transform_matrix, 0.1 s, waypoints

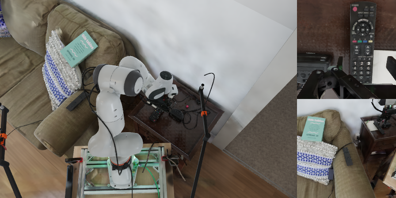R 363 -238 84, -8 6 -100, 60 80 0, 73. Camera -345 -155 1596, 45 0 -89, -2 -100 -1
matrix: -0.799 0.596 -0.078 0.363 0.593 0.803 0.061 -0.238 0.099 0.003 -0.995 0.084; gripper: 0.073

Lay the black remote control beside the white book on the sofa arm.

matrix: -0.798 0.598 -0.077 0.366 0.595 0.802 0.055 -0.238 0.095 -0.002 -0.995 0.041; gripper: 0.074
